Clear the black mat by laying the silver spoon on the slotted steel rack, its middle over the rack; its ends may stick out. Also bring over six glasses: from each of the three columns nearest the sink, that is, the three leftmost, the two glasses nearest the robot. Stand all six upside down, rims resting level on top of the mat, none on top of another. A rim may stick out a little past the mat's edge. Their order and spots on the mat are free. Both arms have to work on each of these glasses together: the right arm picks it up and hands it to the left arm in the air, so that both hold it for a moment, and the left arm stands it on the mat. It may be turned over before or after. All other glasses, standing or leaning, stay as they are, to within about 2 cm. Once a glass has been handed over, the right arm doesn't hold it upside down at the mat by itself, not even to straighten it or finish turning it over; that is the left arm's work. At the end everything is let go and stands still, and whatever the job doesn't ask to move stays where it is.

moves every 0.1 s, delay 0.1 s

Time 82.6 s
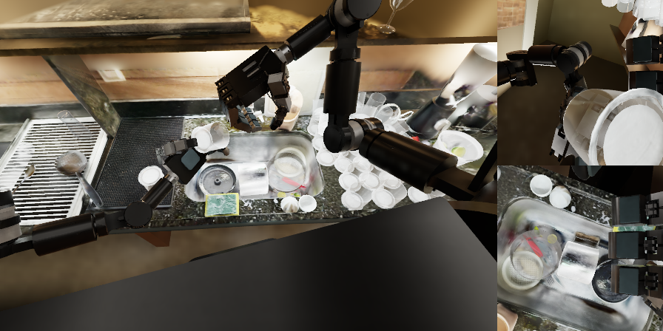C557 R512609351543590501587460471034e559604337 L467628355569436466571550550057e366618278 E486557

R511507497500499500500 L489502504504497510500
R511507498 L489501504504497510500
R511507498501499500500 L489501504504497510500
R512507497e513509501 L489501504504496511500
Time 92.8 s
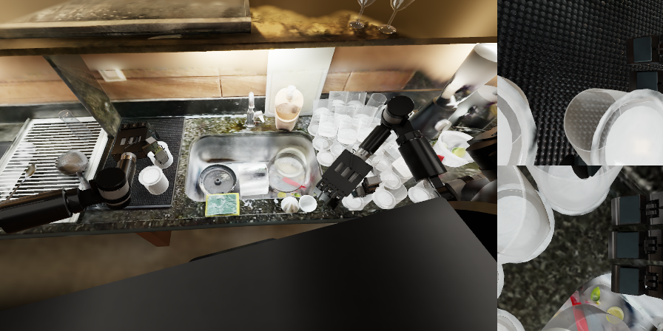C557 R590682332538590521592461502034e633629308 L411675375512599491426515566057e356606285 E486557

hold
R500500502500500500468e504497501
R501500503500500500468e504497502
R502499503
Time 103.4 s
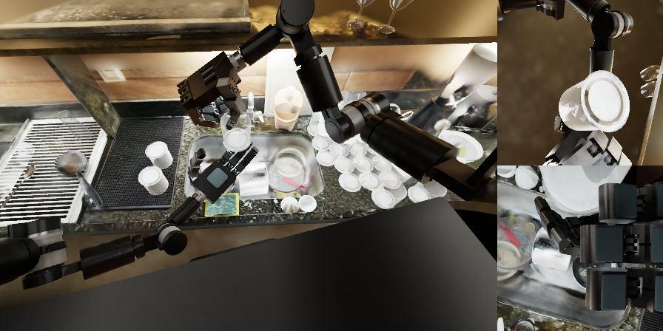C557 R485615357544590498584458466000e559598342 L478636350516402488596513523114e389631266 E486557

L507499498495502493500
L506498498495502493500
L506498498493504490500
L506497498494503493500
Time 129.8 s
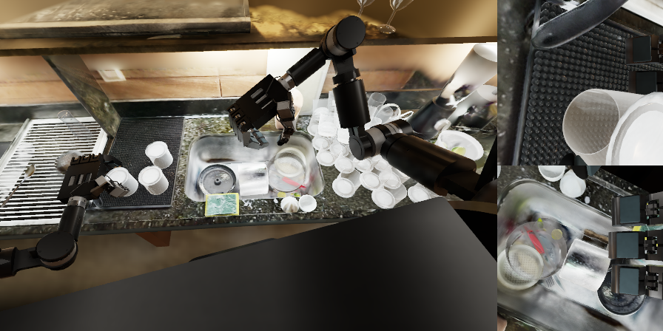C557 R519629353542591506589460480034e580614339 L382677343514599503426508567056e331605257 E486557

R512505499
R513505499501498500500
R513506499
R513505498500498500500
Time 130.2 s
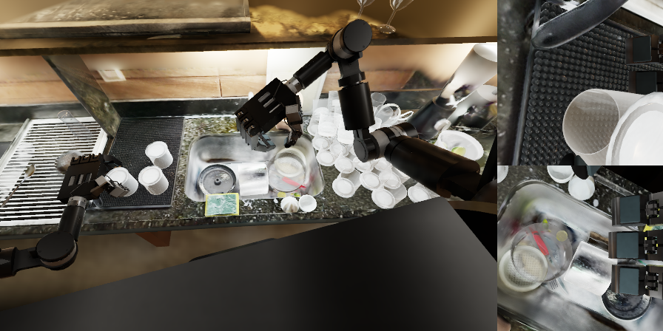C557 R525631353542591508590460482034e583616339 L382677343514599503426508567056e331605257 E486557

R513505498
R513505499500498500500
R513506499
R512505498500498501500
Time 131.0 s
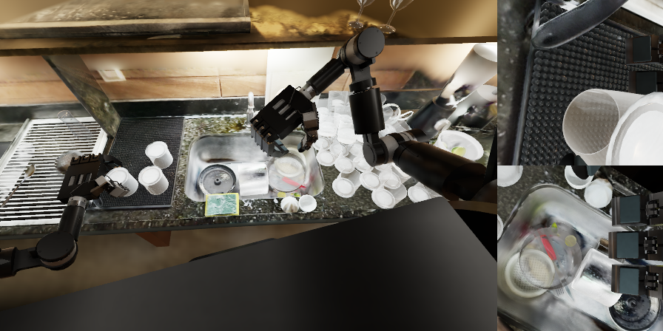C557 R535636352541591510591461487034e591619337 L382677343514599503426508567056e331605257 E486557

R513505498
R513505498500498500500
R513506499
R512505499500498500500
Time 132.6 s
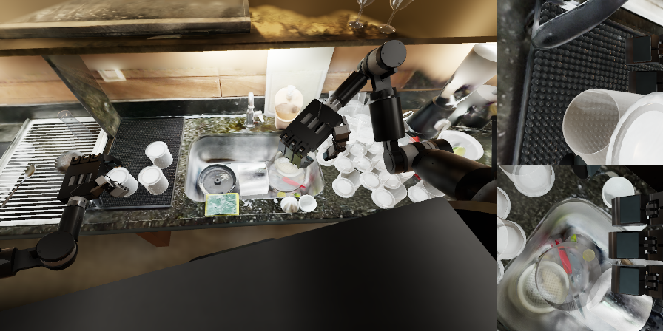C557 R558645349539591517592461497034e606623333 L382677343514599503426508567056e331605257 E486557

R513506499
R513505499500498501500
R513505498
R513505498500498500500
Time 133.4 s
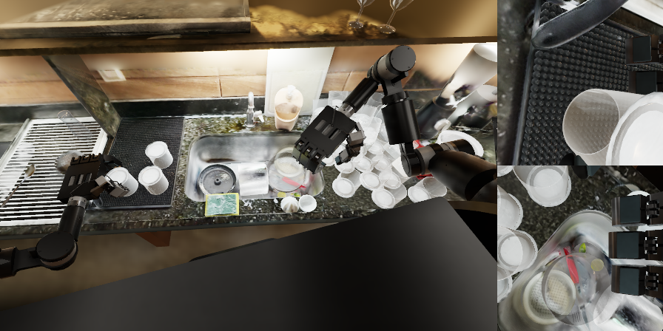C557 R569650348537591519593462501034e617622330 L382677343514599503426508567056e331605257 E486557

R512506499
R513507499500499500500
R512506499
R511506498
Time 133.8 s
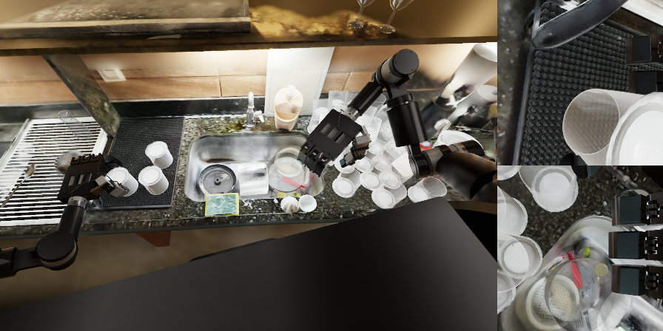C557 R573653348537591520593462502034e621622329 L382677343514599503426508567056e331605257 E486557

R507503499e512497498
R506504499e512496499
R508505500
R508505499
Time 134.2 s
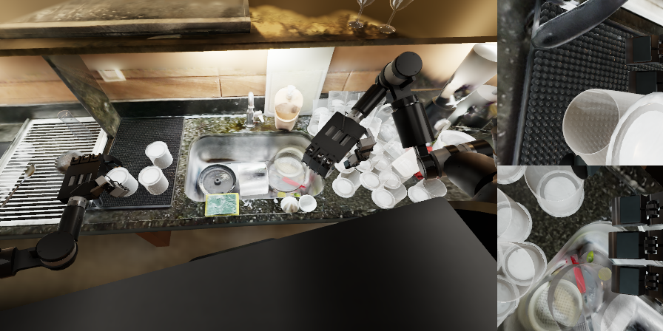C557 R577655347537591520593462503034e625621328 L382677343514599503426508567056e331605257 E486557

R507505499
R506505499
R506504499
R505503499
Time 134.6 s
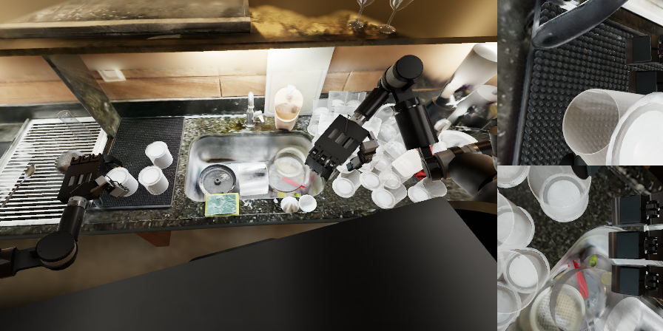C557 R580657347537591520592462503034e628621326 L382677343514599503426508567056e331605257 E486557

R504503500
R504503500
R504502499e508497499
R504502499e508497499
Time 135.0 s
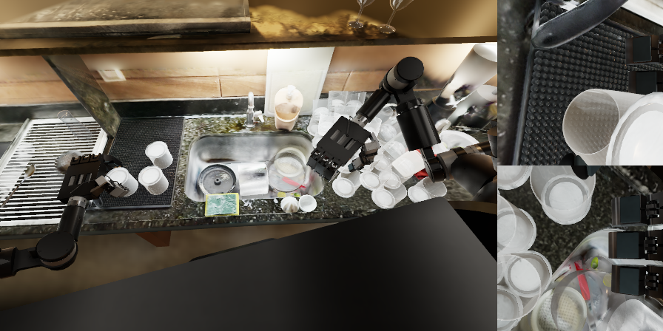C557 R582659347537591520593462503034e629621326 L382677343514599503426508567056e331605257 E486557

R503502500
R502502500
R503502500
R503501500
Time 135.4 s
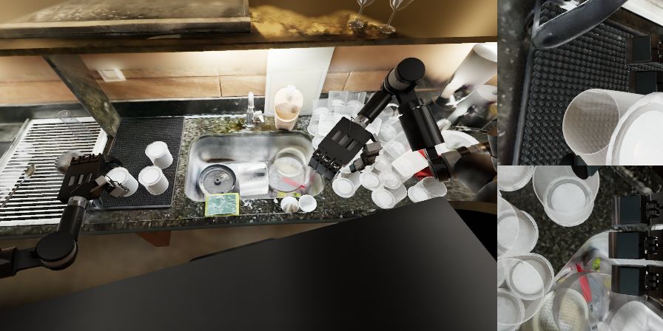C557 R583659347536591520593462503034e631620325 L382677343514599503426508567056e331605257 E486557

R502501500
R501501499
R502501499
R502502500
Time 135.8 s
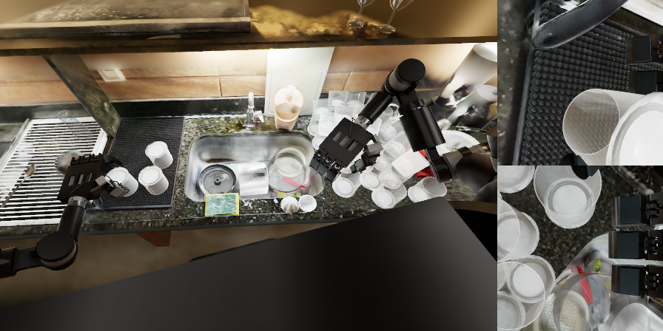C557 R584660346537591520592462503034e632620325 L382677343514599503426508567056e331605257 E486557

R502501500
R502501500
R502501500
R502501500
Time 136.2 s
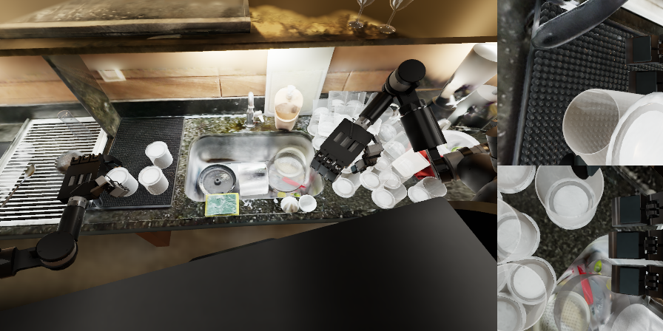C557 R585661346537591520593462503034e632620325 L382677343514599503426508567056e331605257 E486557

R501501500
R501501500
hold
hold
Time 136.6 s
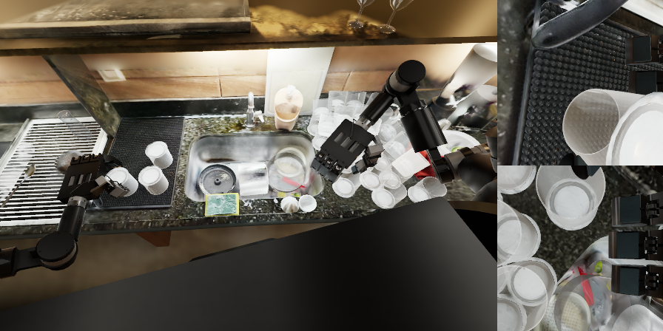C557 R585661346537591520593462503034e633620324 L382677343514599503426508567056e331605257 E486557

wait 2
R499505501
R497510503501499500500
R497513502
R498513501
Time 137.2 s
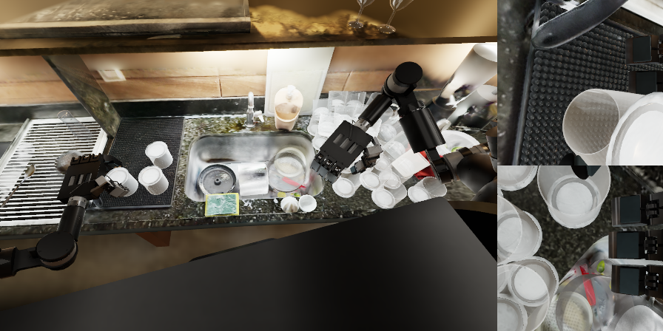C557 R586664347537591521592462503034e632620324 L382677343514599503426508567056e331605257 E486557

R499512501
R499512500
R499513500
R500513500
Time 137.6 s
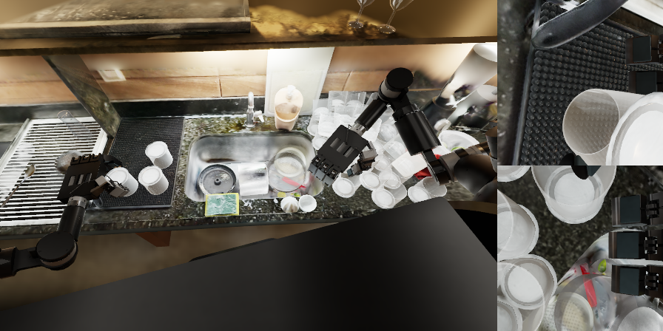C557 R585670348537591521592462503034e631622324 L382677343514599503426508567056e331605257 E486557

R500513500
R500513500
R500512499
R500513499
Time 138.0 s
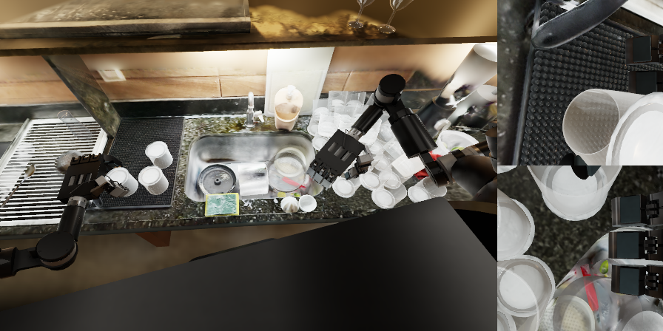C557 R585675348537591521592462503034e630622324 L382677343514599503426508567056e331605257 E486557

R500514500
R500512500
R500512500
R499512500
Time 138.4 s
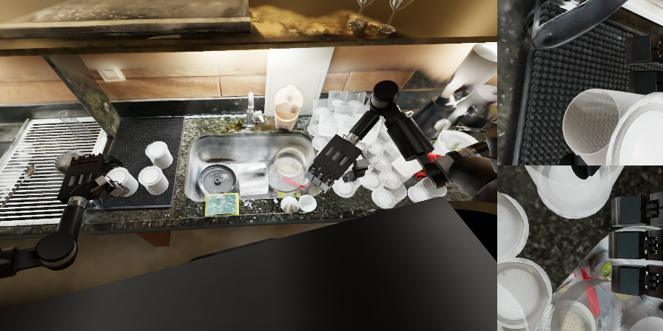C557 R585681348537591521592462503034e629623323 L382677343514599503426508567056e331605257 E486557

R499507500
R500501500
R501500501500500500468
R501500502500500500468
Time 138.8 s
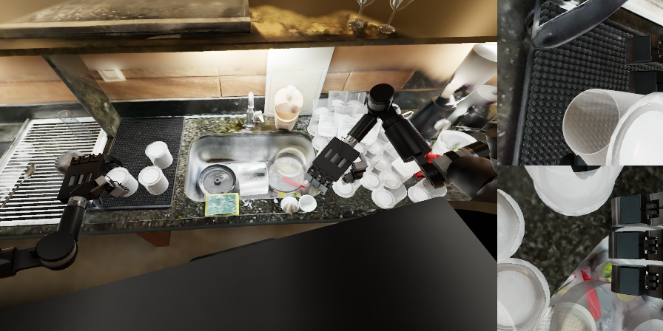C557 R585684348537591521592462503017e628624323 L382677343514599503426508567056e331605257 E486557

R501499503
R500500504
R500500502
hold
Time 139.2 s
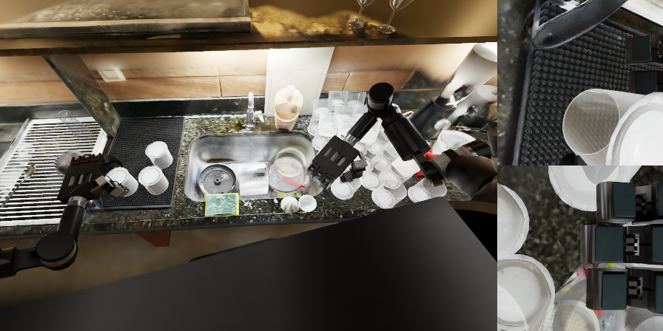C557 R585684349537591521592462502000e627623324 L382677343514599503426508567056e331605257 E486557

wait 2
R500494499
R499489498
R497482498
R495476497
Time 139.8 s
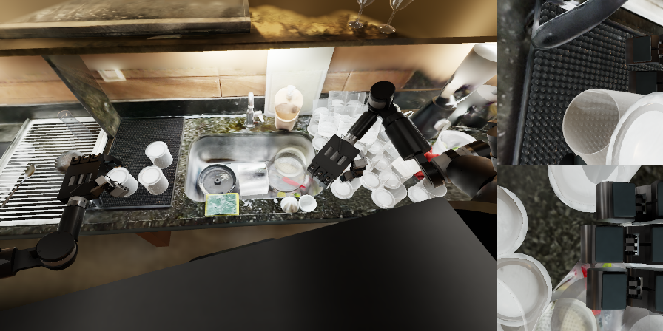C557 R584681348537591521592462503000e628623324 L382677343514599503426508567056e331605257 E486557

R489474498
R483474500e499496506
R471474502500502500500e491497509
R462474504500503500500
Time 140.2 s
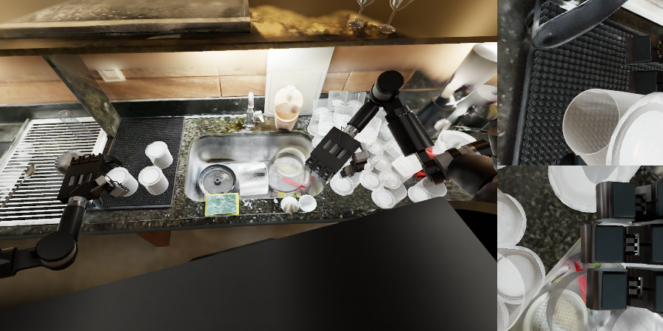C557 R579669348538590520592461503000e627622325 L382677343514599503426508567056e331605257 E486557

R458474504500504501500
R457474504500506500500
R457474505500506500500
R458474505500505500500
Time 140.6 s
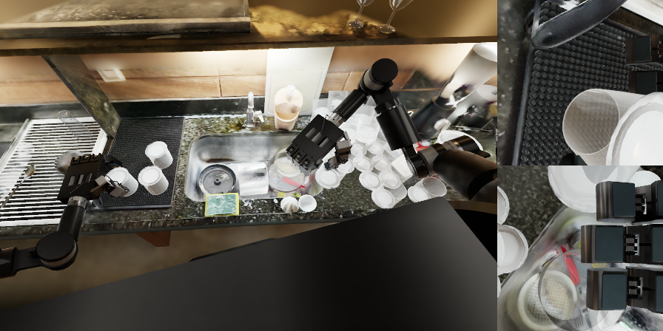C557 R561658349540590516592461496000e618622330 L382677343514599503426508567056e331605257 E486557

R458474505500505500500
R458474504499506500500
R458474504499506500500e476492513
R457474504500505500500e476490513
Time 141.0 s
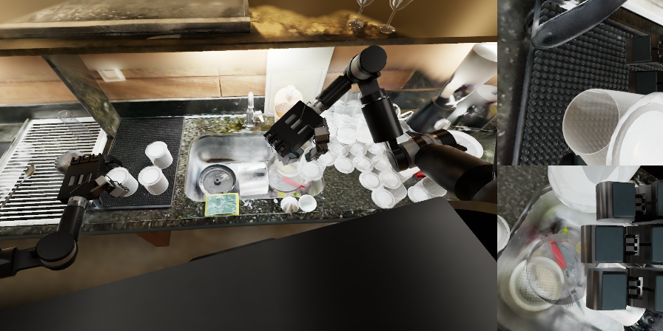C557 R543647351542590511591460488000e606621335 L382677343514599503426508567056e331605257 E486557

R458473505500506500500
R458473505500506500500
R458474504500505500500
R458474504500505500500
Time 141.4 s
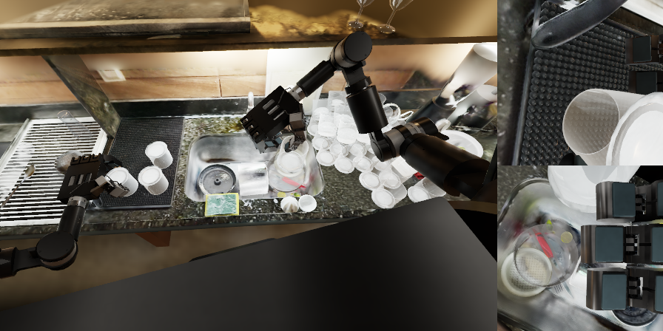C557 R525636353543590507589459480000e594616341 L382677343514599503426508567056e331605257 E486557

R471482503500504500500
R484490502
R487495501500502500500
R488497502
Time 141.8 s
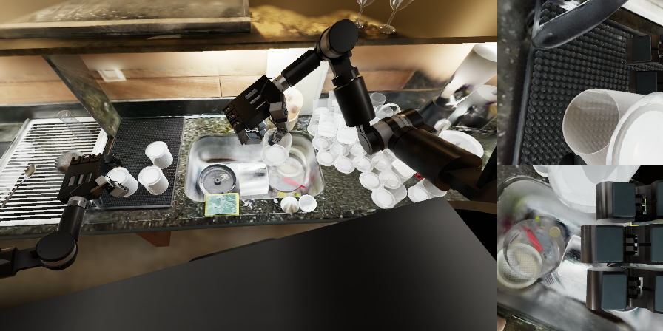C557 R514630354544590505588459476000e585612343 L382677343514599503426508567056e331605257 E486557

R487497501500502500500e485499497
R486497501e484499496
R487497500499501500500
R477488501499503500500
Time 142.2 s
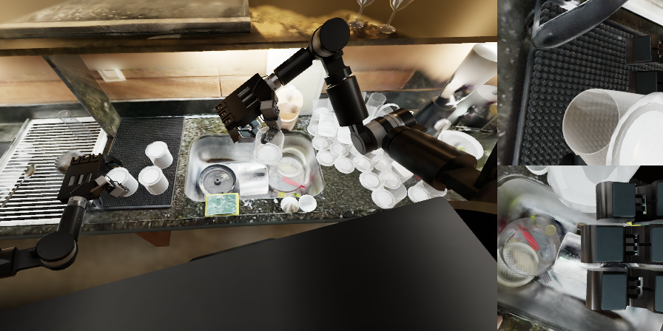C557 R509629355544590504587458474000e579611343 L382677343514599503426508567056e331605257 E486557

R466479503499505500500
R464477503500505500500
R467479503500505500500
R468479503e469480498
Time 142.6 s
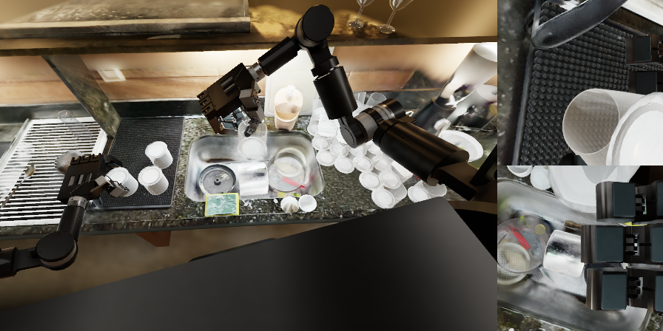C557 R496621356544590499585458469000e570605344 L382677343514599503426508567056e331605257 E486557

R467479503e467476497
R480487500
R495496499
R500500500
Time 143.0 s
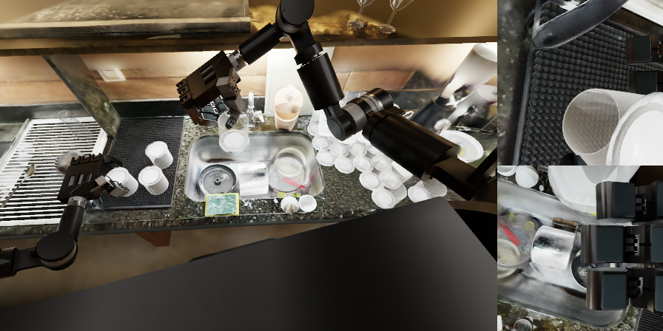C557 R484614357543590499585459467000e560598343 L382677343514599503426508567056e331605257 E486557

hold
hold
hold
L500499500500500500540
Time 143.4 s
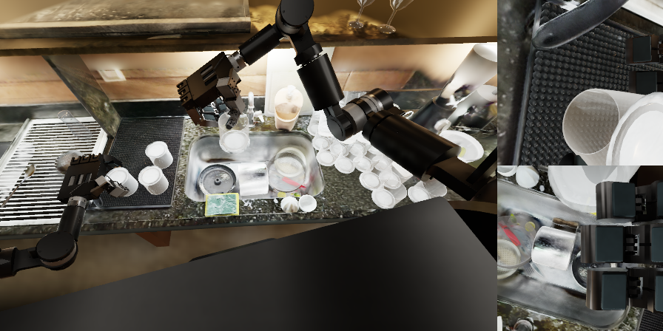C557 R485615357544590499585458467000e561598343 L382677343514599503426508567056e331605257 E486557

L500499499500500500540
L501500499500500500517
L502500499500500500506
L502500499
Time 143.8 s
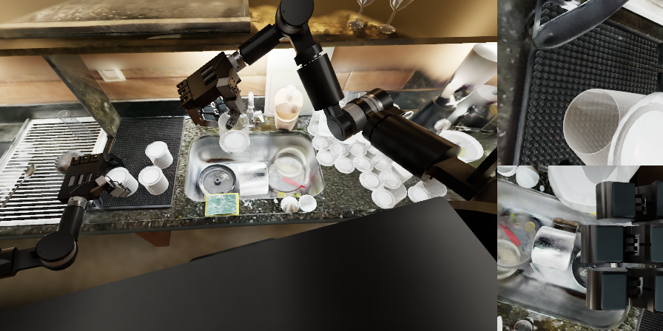C557 R485615357544590499585458467000e561598343 L382677343514599503426509567101e331604257 E486557

L502500499
L501477499
L500454499
L510448501501502493500
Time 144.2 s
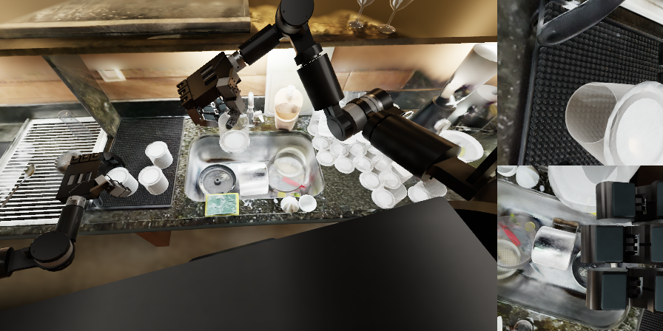C557 R485615357544590499585458467000e561598343 L384671342514599502427509568101e330602257 E486557

L520450502502504487500
L530461502502504485500
L537471502502505483500
L540474501502506482500
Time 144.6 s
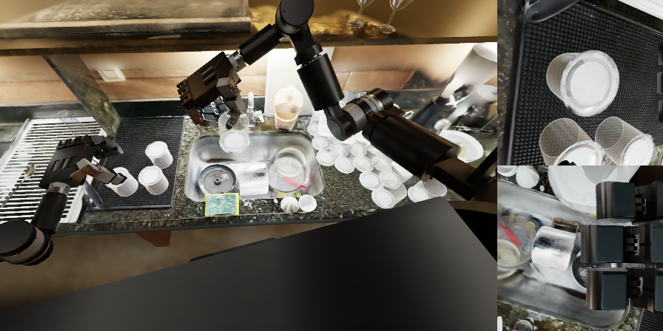C557 R485615357544590499585458467000e561598343 L393652343532595504433520571101e325594257 E486557

L540474501501505483500
L541473502501505483514
L541474502501506482514
L541474501500506483500
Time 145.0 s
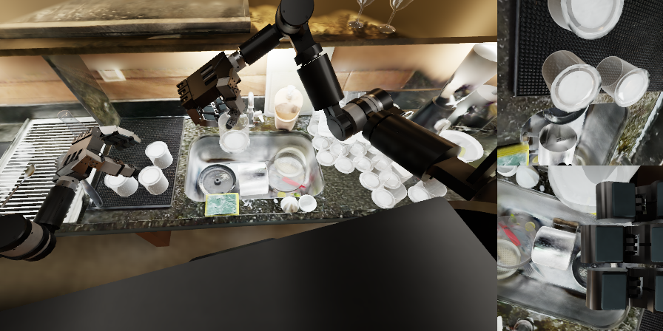C557 R485615357544590499585458467000e561598343 L411641344557582502447535577113e327596259 E486557

L541474501500505483500
L540474501500505482500
L539476501499506482500
L527484501499506483500e506502509
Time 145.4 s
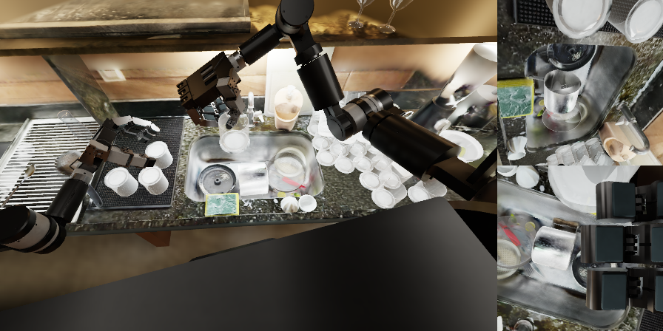C557 R485615357544590499585458467000e561598343 L428629344577563496465548580114e331599263 E486557

L516491500499505484500e501499503
L507497500499503492500
L507499500499503491500
L512496500498505485500
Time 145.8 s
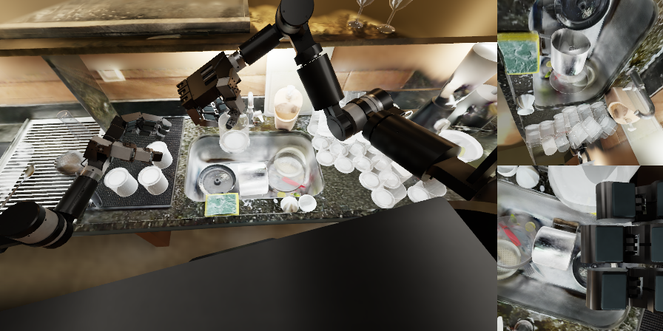C557 R485615357544590499585458467000e561598343 L436625345589545490482555582114e333601265 E486557

L508499499499503492500
L508500499499503491500
L512498501497505485500
L508500500498503492500
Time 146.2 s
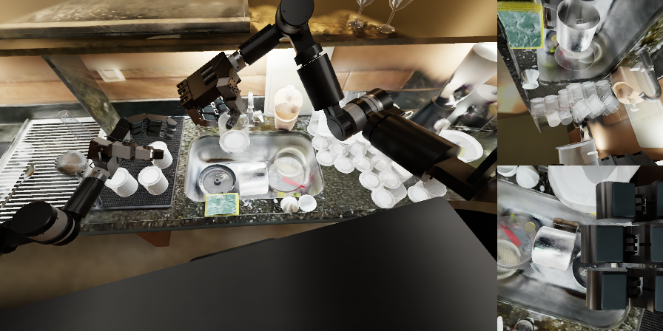C557 R485615357544590499585458467000e561598343 L439624345595528483497559581114e334603264 E486557

L507501499499503493500
L511500500497504487500
L513501500497505486500
L513501500497505486500
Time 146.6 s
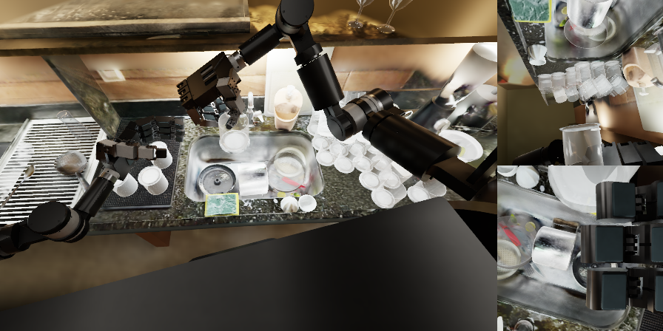C557 R485615357544590499585458467000e561598343 L443624345597510477512561578114e337607264 E486557

L513502499496505487500
L513501499496505486500
L513502500496504486500
L514503500496505487500
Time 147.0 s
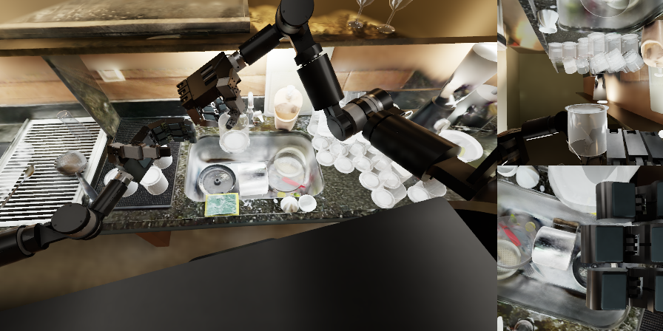C557 R485615357544590499585458467000e561598343 L449624346595487471531561573114e342613264 E486557

L513503500495505487500
L513503499495505487500
L513503499495505486500
L514504499495504487500
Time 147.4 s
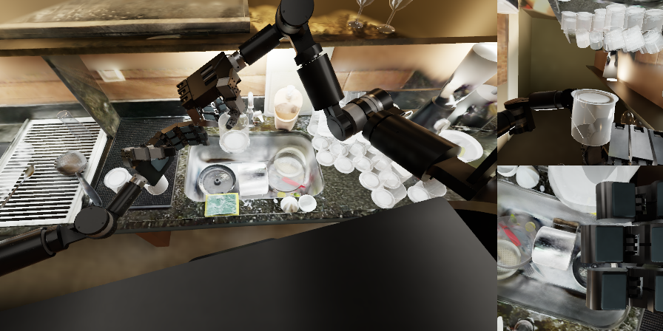C557 R485615357544590499585458467000e561598343 L454625346587465466549558565114e349619263 E486557

L513504499495504487500
L513504499495505487500
L513505499494505488500
L513504499494505487500
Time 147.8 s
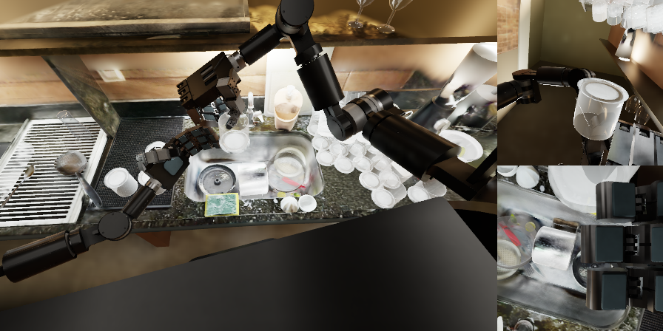C557 R485615357544590499585458467000e561598343 L459627346575444464565551557114e358624263 E486557

L513504500494505487500
L514505499494505488500
L513504499494504488500
L513504499493504488500
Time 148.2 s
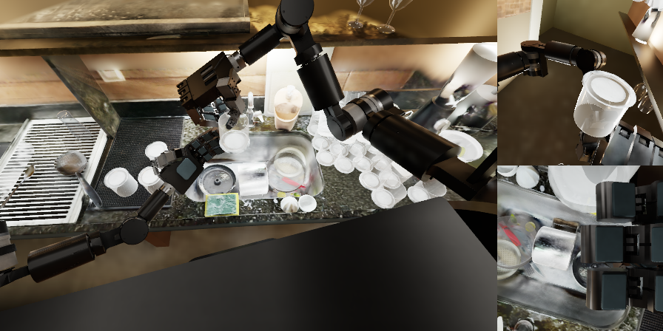C557 R485615357544590499585458467000e561598343 L464629346559427467578542546114e366628263 E486557

L513504499493505488500
L512504499493505488500
L513503499493505488500
L513503499493504488500
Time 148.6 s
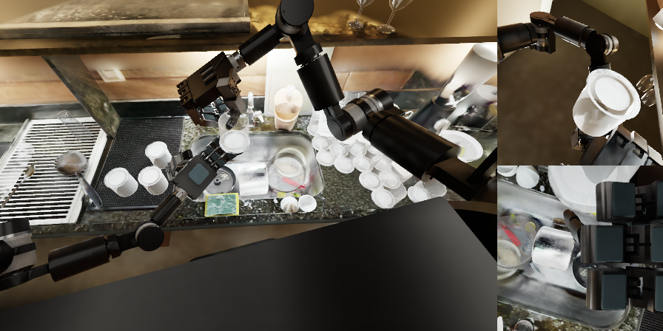C557 R485615357544590499585458467000e561598343 L468632346541413473588531536114e374629265 E486557

L513503499492504488500
L513504499492505488500
L513504499492505489500
L513503499492505489500
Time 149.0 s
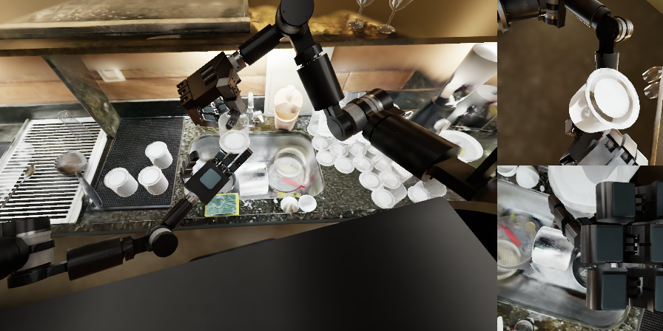C557 R485615357544590499585458467000e561598343 L473634346522404483595517527114e382630267 E486557

L512502500491504489500
L512501499492504490500
L508501499495503493500
L507499499495502494500
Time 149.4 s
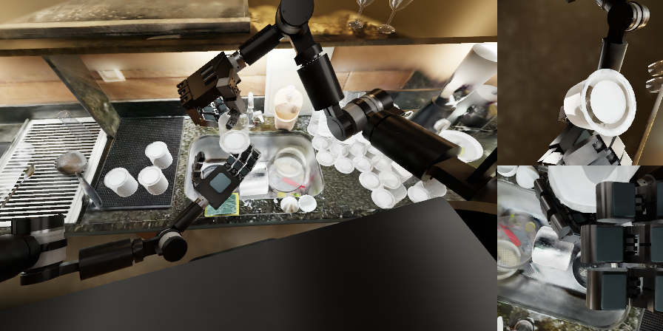C557 R485615357544590499585458467000e561598343 L478636346506400495598505519114e388630268 E486557

L508498500494503492500
L508499500494503493500
L507497499496502496500
L514492500496502496500
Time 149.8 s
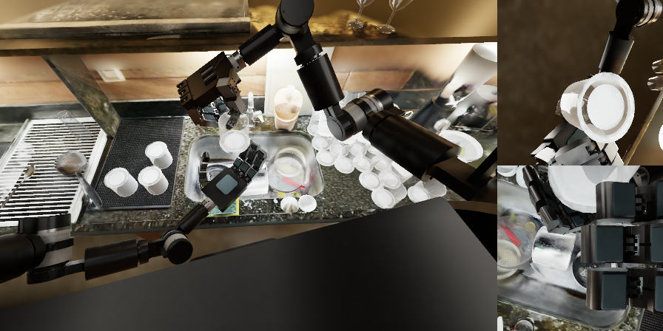C557 R485615357544590499585458467000e561598343 L481635346497400503599497516114e392630268 E486557

L524485500496502495500
L515489500498501497500
L503497500
hold
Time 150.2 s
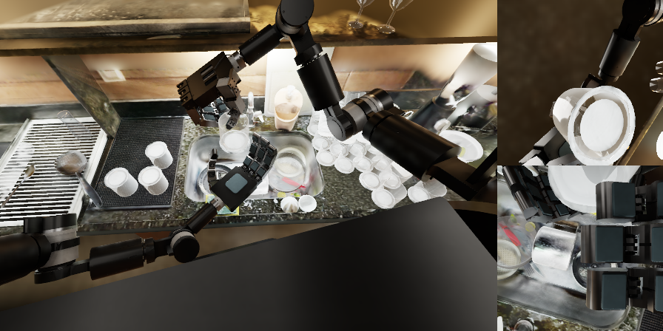C557 R485615357544590499585458467000e561598343 L488631346491401508599492513114e395630268 E486557

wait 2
L498490499
L496481499499500501500
L496480500498500501500
L497479501498500501500
